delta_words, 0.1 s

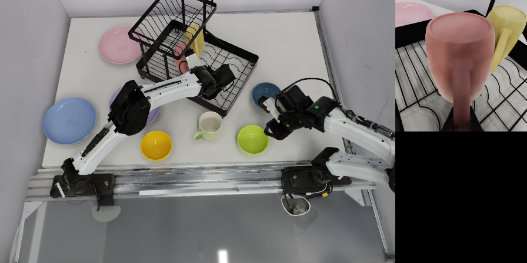R 237 917 403, -33 92 19, -74 -14 -66, 40. L -33 917 642, -32 53 78, 90 -8 43, 13. Camera 1009, -1 92 40, 100 2 0

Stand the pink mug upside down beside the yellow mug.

R open 1 L left 18 near 1 tipaway 2 ccw 2 tipleft 6 close 13
